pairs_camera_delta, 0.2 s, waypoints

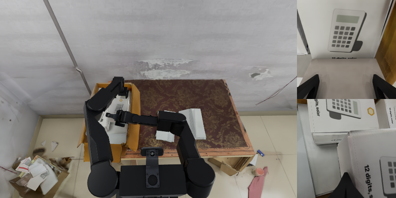R -218 139 1165, -49 15 86, 18 -95 27, 0. L -206 -3 1263, -2 71 71, 100 3 0, 75. Camera 1309, 2 -55 -83

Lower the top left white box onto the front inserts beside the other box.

R: position x=+8 y=+7 z=-7 rotation rx=+0.9 ry=+1.1 rz=+1.7 | L: position x=-2 y=+11 z=-24 rotation rx=-1.1 ry=+0.2 rz=+1.1 grip=-1
